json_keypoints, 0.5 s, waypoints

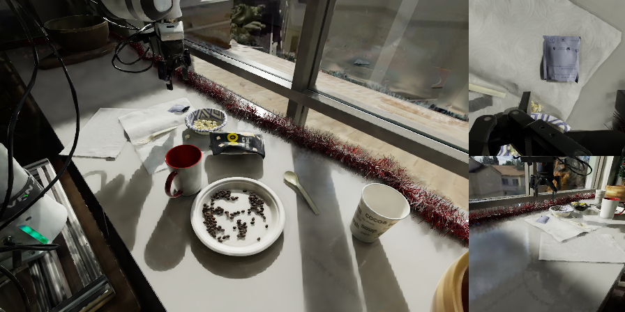R 534 182 112, 0 0 -100, 93 37 0, 88. Camera 141 -537 490, 51 54 -67, 74 -68 1
{"arm": {"points": [533.5, 182.3, 231.6, 483.2, 162.4, 111.5, 584.0, 201.9, 111.6]}}

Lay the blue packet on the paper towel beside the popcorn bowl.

{"arm": {"points": [537.5, 183.9, 232.9, 487.1, 164.1, 112.9, 587.4, 204.3, 112.8]}}
